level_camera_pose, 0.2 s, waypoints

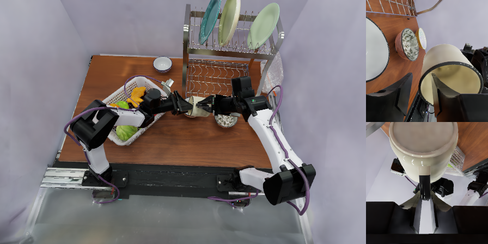R 92 661 421, -60 71 38, -7 43 -90, 14. L 55 759 470, 92 15 36, 26 -93 -27, 32. Camera 916, 2 89 46, 100 -2 0
R523665355440571538493543410014 L514690368592515536526407473032

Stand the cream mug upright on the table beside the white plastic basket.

R523665355441571538493543410001 L514690368592515537526407474000
